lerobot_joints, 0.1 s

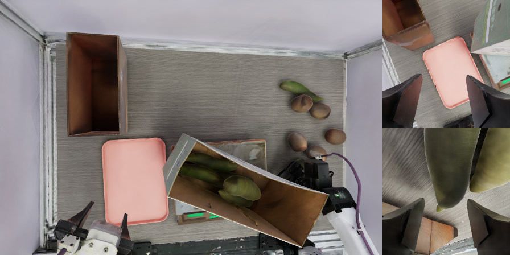R joints 3 90 53 -52 5 48, 229 -279 35, 2 -7 -100, -70 -71 4, 62. L joints 7 78 114 -79 23 20, 283 290 381, 71 -29 -64, -38 -93 0, 65. Camera 455 204 852, -1 -17 -99, 0 -99 17
{"right_j1.pos": 3.0, "right_j2.pos": 89.9, "right_j3.pos": 52.9, "right_j4.pos": -52.3, "right_j5.pos": 4.8, "right_j6.pos": 47.9, "right_grip.pos": 71, "left_j1.pos": 7.4, "left_j2.pos": 77.9, "left_j3.pos": 113.8, "left_j4.pos": -79.1, "left_j5.pos": 22.9, "left_j6.pos": 20.0, "left_grip.pos": 74}

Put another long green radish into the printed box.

{"right_j1.pos": 0.1, "right_j2.pos": 92.8, "right_j3.pos": 53.8, "right_j4.pos": -47.9, "right_j5.pos": 4.8, "right_j6.pos": 45.0, "right_grip.pos": 71, "left_j1.pos": 7.4, "left_j2.pos": 77.9, "left_j3.pos": 113.8, "left_j4.pos": -79.1, "left_j5.pos": 22.9, "left_j6.pos": 20.0, "left_grip.pos": 74}
